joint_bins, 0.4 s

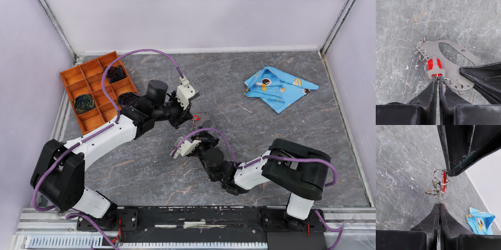R joints 64 102 30 64 39 -44, 282 -2 120, 90 43 -10, 35 -57 74, 2. L joints -33 86 57 -5 23 14, 319 29 156, 42 -74 -53, -86 -51 2, 2. Camera -164 2 955, 49 4 -87, 1 -100 -4

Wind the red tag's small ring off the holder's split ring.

128 127 128 127 127 128 0 128 128 128 128 128 128 0
